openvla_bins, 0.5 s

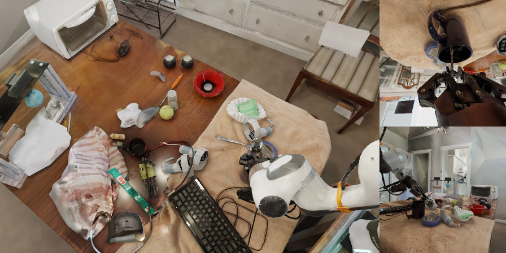R 249 106 983, 12 -28 95, -98 -16 8, 31. Camera 1046, 0 -46 -89

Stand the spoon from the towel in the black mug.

125 131 80 128 128 128 115
